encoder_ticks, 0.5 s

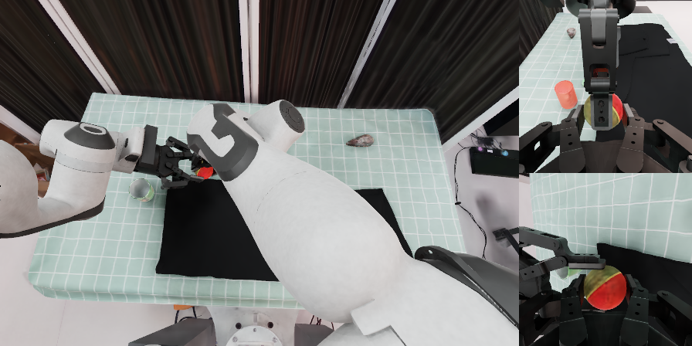R joints 47 24 -15 -118 71 139 -71, 497 155 130, -3 61 -79, 4 -79 -61, 44. L joints 31 19 -20 -132 -60 119 98, 495 174 133, 5 -83 -56, -100 -6 0, 43. Camera 210 3 864, 36 1 -93, 5 -100 1
2579,2325,1875,708,2852,3633,1235,44,2403,2263,1816,552,1367,3405,3165,43

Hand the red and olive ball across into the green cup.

2580,2324,1875,706,2853,3633,1235,10,2404,2257,1816,549,1367,3406,3165,3
